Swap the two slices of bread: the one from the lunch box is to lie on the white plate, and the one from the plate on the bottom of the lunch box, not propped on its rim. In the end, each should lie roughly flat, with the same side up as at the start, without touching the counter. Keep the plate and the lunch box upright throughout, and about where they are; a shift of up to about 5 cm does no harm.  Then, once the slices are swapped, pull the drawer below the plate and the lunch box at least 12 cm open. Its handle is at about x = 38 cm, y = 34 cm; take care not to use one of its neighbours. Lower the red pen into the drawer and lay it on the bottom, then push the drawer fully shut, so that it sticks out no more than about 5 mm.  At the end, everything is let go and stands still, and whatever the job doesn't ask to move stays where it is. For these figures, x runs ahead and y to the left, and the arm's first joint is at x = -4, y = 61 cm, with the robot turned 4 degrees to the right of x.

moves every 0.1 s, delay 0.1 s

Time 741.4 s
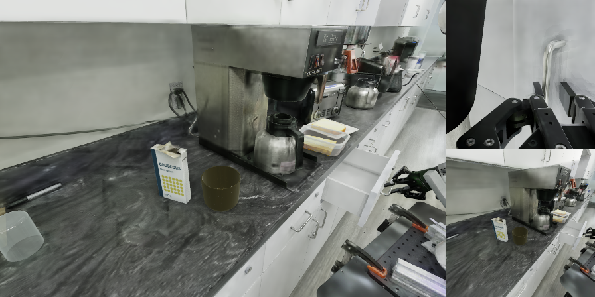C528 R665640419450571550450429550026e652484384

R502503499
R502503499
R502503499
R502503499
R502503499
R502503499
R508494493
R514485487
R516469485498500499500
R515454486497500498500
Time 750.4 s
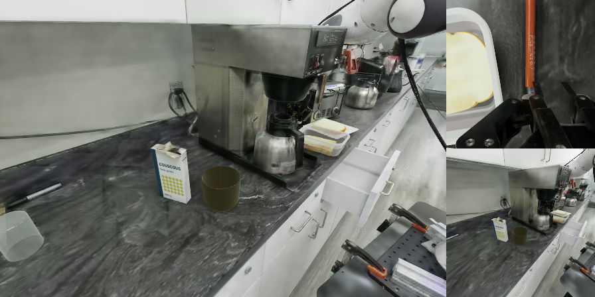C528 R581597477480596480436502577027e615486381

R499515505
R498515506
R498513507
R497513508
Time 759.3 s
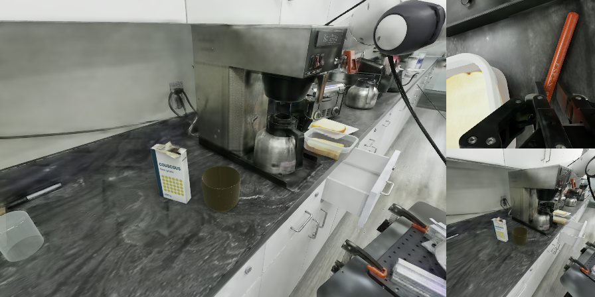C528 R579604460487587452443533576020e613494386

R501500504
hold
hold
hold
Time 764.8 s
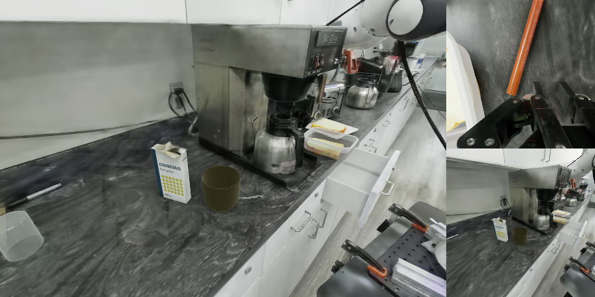C528 R581603473476594476446508584025e616487382

R504478478495509503500
R502480478495507503500
R501481475495507504500
R499480475495507505500
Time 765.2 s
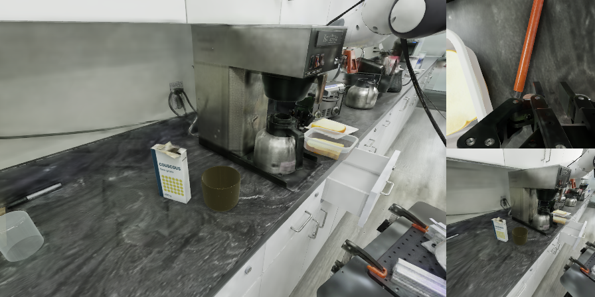C528 R583602472476594475452511587025e617486382

R498480475495508506500
R499480475496508506500
R499480475496509506500
R499480475496509506500
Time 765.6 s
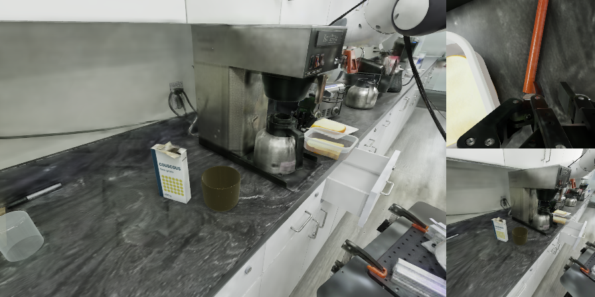C528 R584602470474593474456513589025e617485381

R497480478497507505500
R496480482498505505500
R494480484499503505500
R494480486499503505500
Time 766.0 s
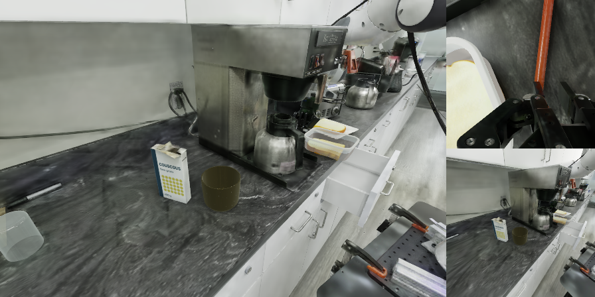C528 R586602467472592472461515591025e618483380

R494481486499503504500
R494481487499503504500
R495482488500502504500
R496485490
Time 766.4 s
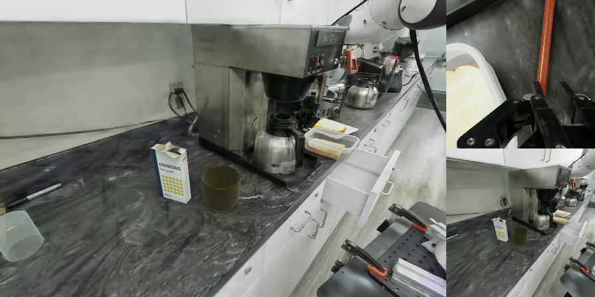C528 R585600466469591473462515591025e619482379

R497490492
R498496495
R498501498
R498504501
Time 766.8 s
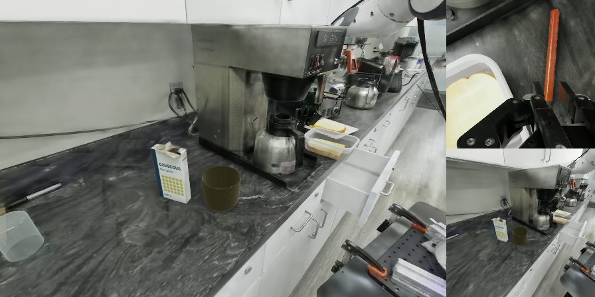C528 R584596463467590473463514592025e620478376

R499504504
R500504505
R500503505
R500503505
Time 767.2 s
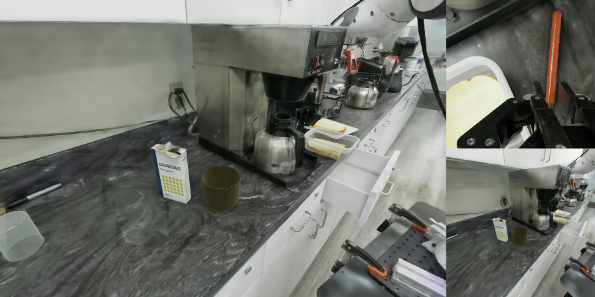C528 R584596462467590473463514592025e620478376

R500503504
R500503504
R500502503
R499501503
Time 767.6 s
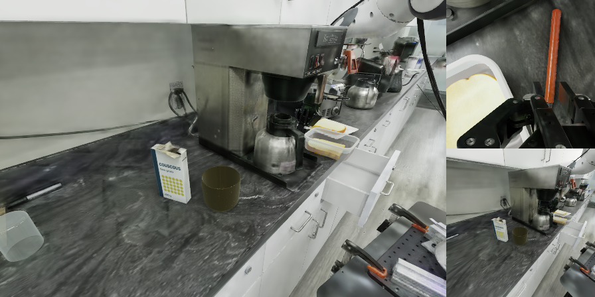C528 R584597463467591473463514592025e620478376

R499500503
R499499503
hold
hold
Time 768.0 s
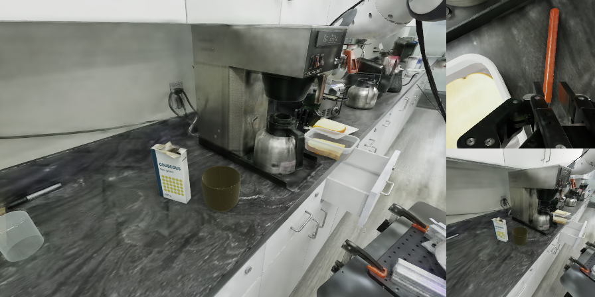C528 R584597464467591473463513592025e620479376

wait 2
R501499498
R501499498
R501499498
R501499498
R501499498
hold
Re515498504
hold
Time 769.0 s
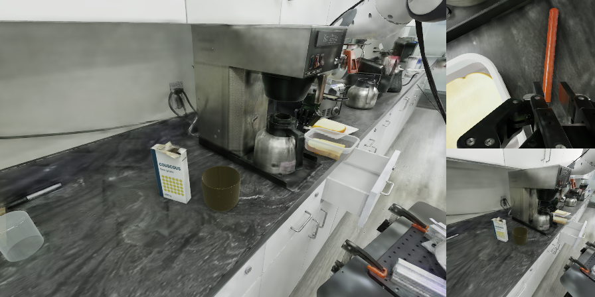C528 R584597464467591473463514592025e620479377

R502499500
R504498502
R501497502501501497500
R499498500
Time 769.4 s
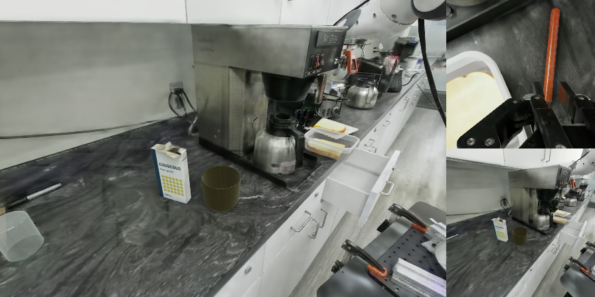C528 R584598464466590472462514591025e623479378

R498499499
hold
R502502499
R502502499
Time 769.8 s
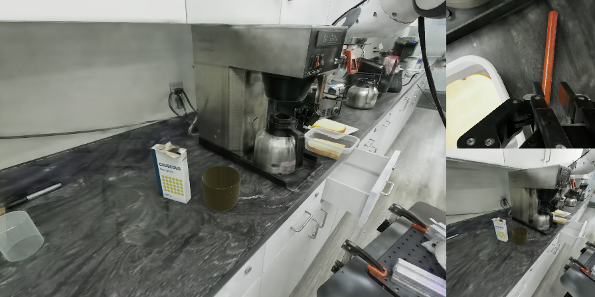C528 R583597464467590473462514592025e623479378

R502502499
R502502499
R502502499
R501501499
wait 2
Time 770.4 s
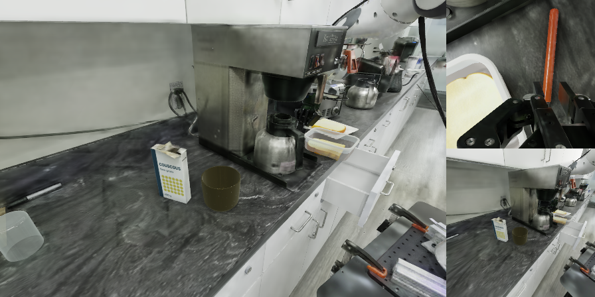C528 R584597464467590473463514592025e623479378

hold
R495501498
R490502497
R486503496499500501500
R482503495
R481504495
R481505496499501502500
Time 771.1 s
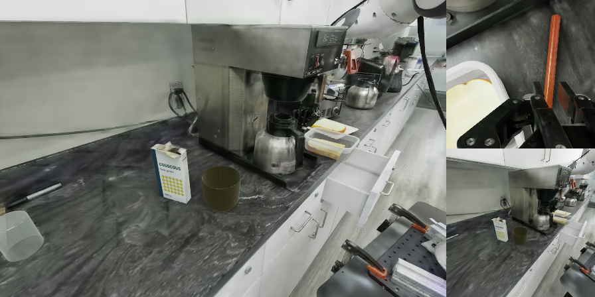C528 R582597462467590472462515591025e623479377

R485508498
R489510500
R492512501
R493513502
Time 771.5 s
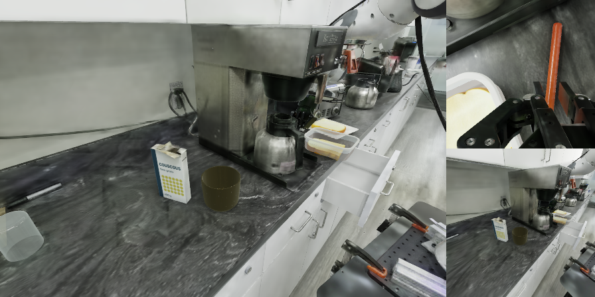C528 R579599461468590471461515591025e622479378

R492513502
R492513502
R492510502
R492510502
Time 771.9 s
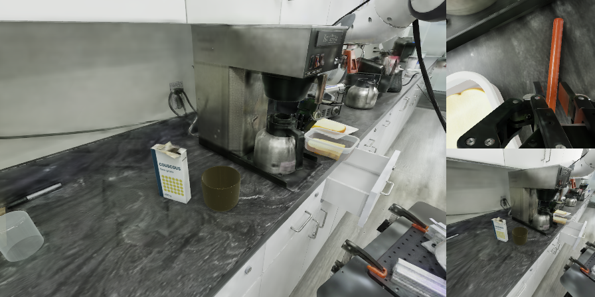C528 R579602461468590471462516591025e622480378

R492510502
R492509502
R493507502
R493505502
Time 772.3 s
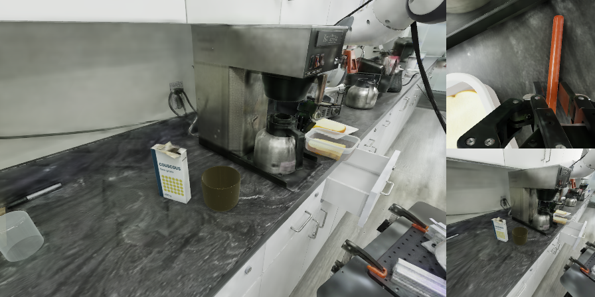C528 R579604461468590471463516591025e621481379

R493503502
R493503503
R494502503
R496502502
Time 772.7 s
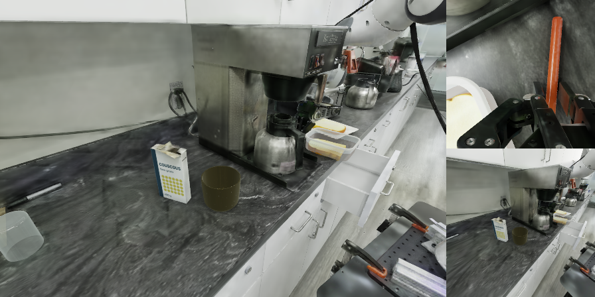C528 R578604461467590471463516592025e621481379

R497501503
R498500503
R499500503
R499500502
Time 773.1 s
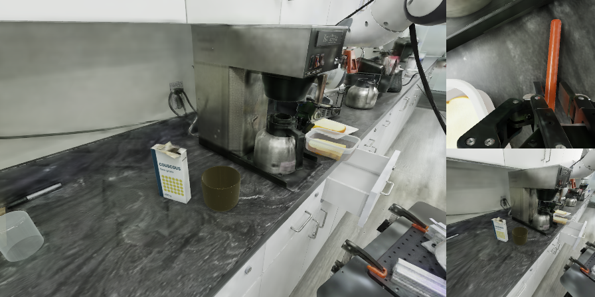C528 R578605461465589471463515592025e621482380

hold
hold
hold
hold
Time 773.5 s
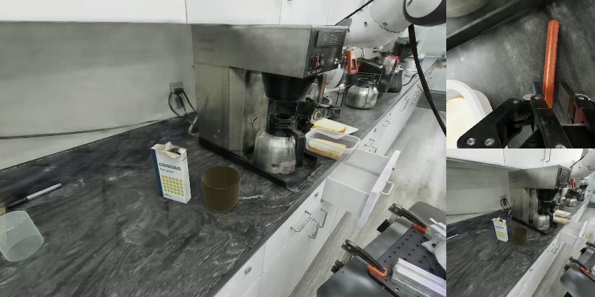C528 R577605462465589472462514592025e621482380

hold
R501501499500500500475
R501501499500500500475
R501501499500500500479
R501501499500500500488
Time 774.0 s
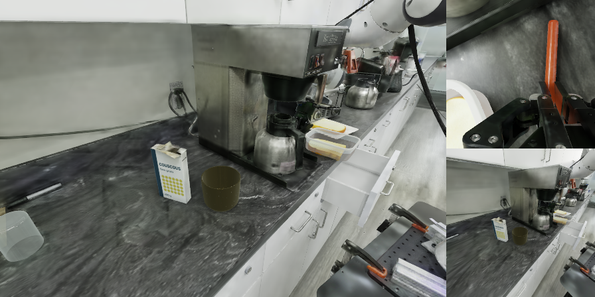C528 R577605462465589472462514592013e621482380

R501501499500500500489
R501501499500500500490
R501501499500500500490
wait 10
R502490502
R503480505
R508467508
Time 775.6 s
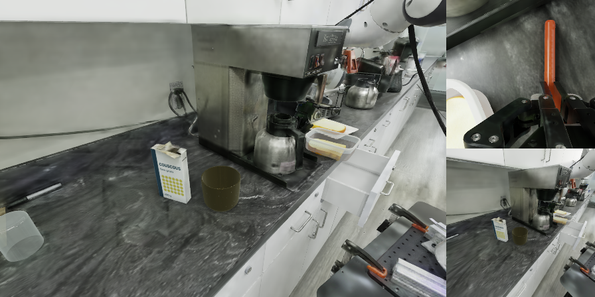C528 R577605462465589472463514592011e621482380

R511454511
R516441513
R520434514
R532438509501496499490
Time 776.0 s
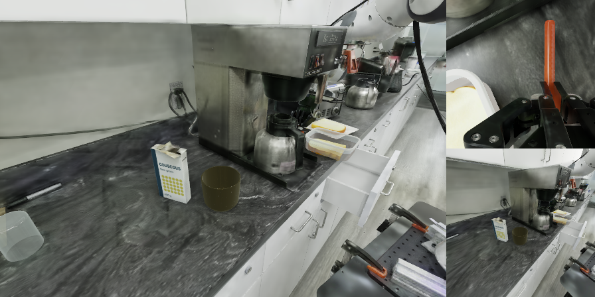C528 R580596465464589472463514592011e622480378

R542445503503493499490
R549460494505490500490
R551472487506488500490
R552481480507487500490
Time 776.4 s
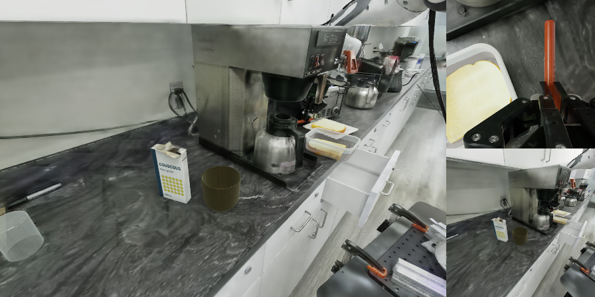C528 R591584467465590474457510590011e627475375

R538486481505490500490
R537486481506489500490
R539486482508488500490
R545486481510487500490
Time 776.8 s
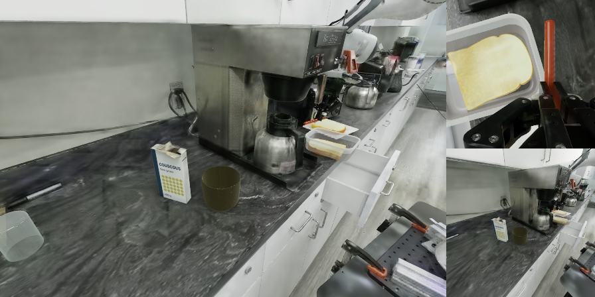C528 R601582464466590474448505586011e630471371

R537486484508490500490
R539486483508490500490
R541487483508489499490
R546488483509488499490
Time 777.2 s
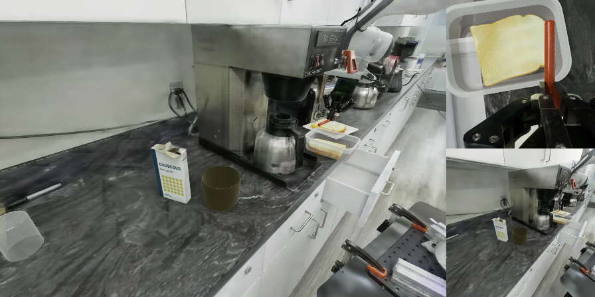C528 R614581459467592477438498579011e634467366

R537489486508491498490
R539490487508491498490
R541491487508490498490
R546492486508489498490
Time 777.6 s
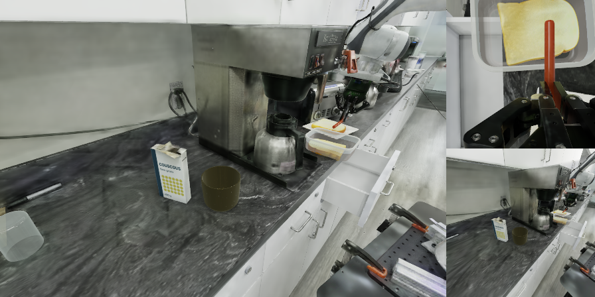C528 R625581456469593480431493572011e638464362

R537492489507492498490
R539493489507492497490
R540493489507490497490
R545494487508489496490
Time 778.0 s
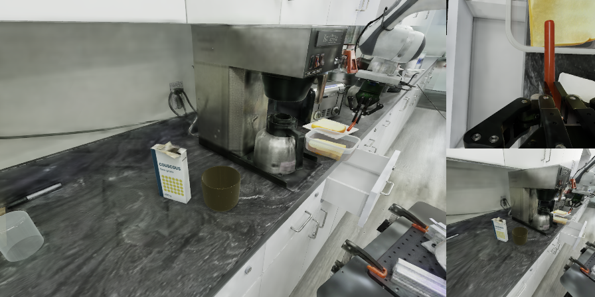C528 R635582453470594482426489566011e640463359

R537493490507492497490
R538496490507492497490
R540498490507491497490
R541500490507490497490
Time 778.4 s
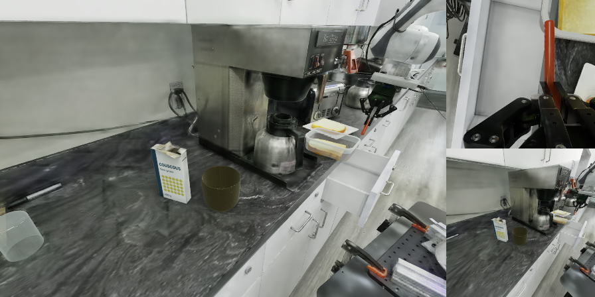C528 R647583450473595485420486558011e643461357

R535512492506492497490
R527523494505494497490
R518527496504495497490
R510535500503495498490
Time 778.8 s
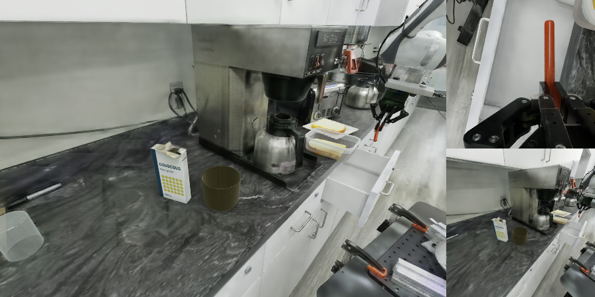C528 R657589447475596488416485551011e645461357

R504539504503496499490
R501538506503496500490
R500540507503495500490
R499541507503493501490
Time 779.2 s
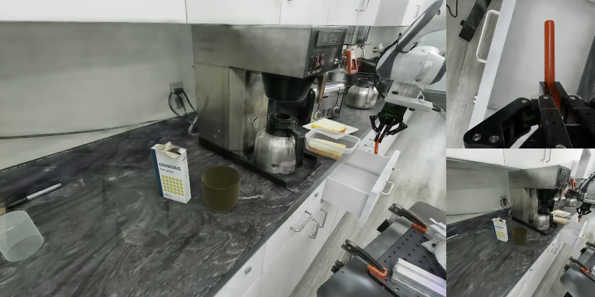C528 R658601445476596487413485547011e644464363

R499531508503494501490
R498533508503492502490
R498535509504491503490
R498525511504493502490
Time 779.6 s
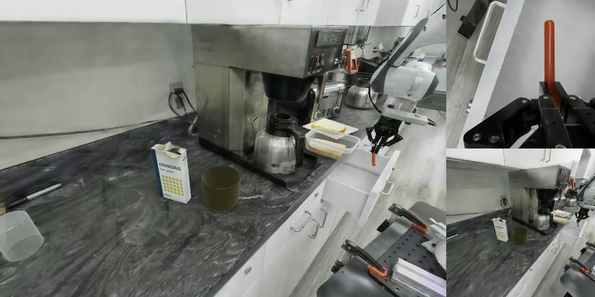C528 R658613443477596486410484541011e644469369

R497523513506489504490
R495520515508484506490
R493519517510480508490
R493521517510478508490
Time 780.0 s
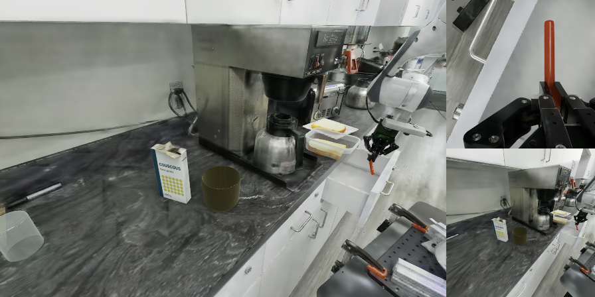C528 R657622442475596487406479528011e645473374

R493522518511477508490
R492523518511477508490
R492523518509479508490
R493523518508481508490
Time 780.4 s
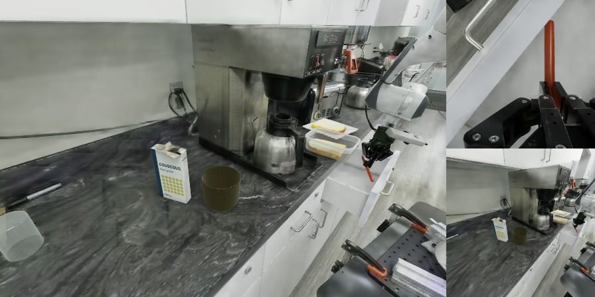C528 R655629443471595488404472507011e648476378

R494522518504487508490
R495522518501491507490
R495514517500495505490
R494512516498497505490
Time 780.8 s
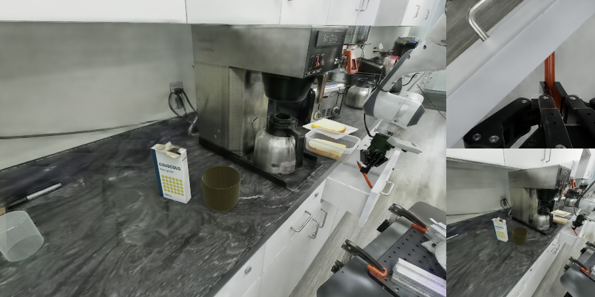C528 R654638443467593486407466491011e652483383

R494510515497497505490
R495508514497497505490
R497505514498498504490
R498504513498498503490
